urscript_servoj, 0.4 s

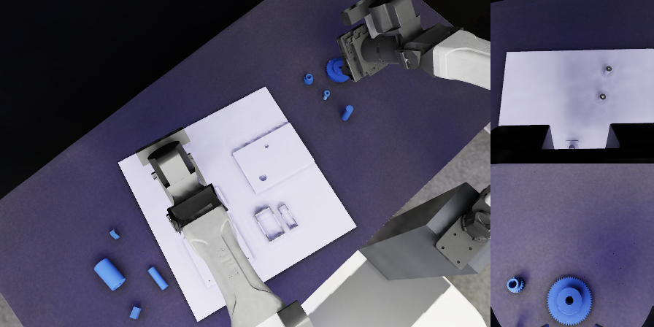R joints -8 103 67 -16 0 0, 423 -312 61, 61 -9 -79, -14 -99 0, 47. L joints -12 115 83 -23 1 1, 464 150 55, 55 -13 -82, -23 -97 0, 11. Camera 236 198 880, 22 -20 -95, -68 -73 0
servoj([-0.1462, 1.7938, 1.1652, -0.2781, 0.0008, 0.0001]) # right
rq_move(93) # right
servoj([-0.2133, 2.0109, 1.4532, -0.4086, 0.0088, 0.0159]) # left
rq_move(219) # left

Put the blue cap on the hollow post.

rq_move(95) # right
servoj([-0.2070, 2.0329, 1.4346, -0.3807, -0.0002, -0.0031]) # left
rq_move(255) # left
